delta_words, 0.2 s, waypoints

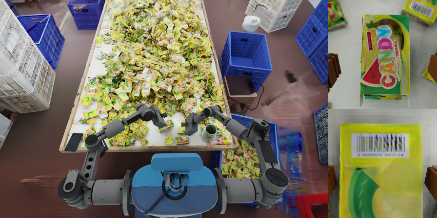R 142 1213 597, -42 91 4, 10 0 100, 65. L 5 1128 622, 47 86 19, 36 1 -93, 65. Camera 1238, 0 84 54, 100 0 0

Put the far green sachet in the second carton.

R right 15 down 6 away 1 cw 1 L right 0 tipaway 0 open 1
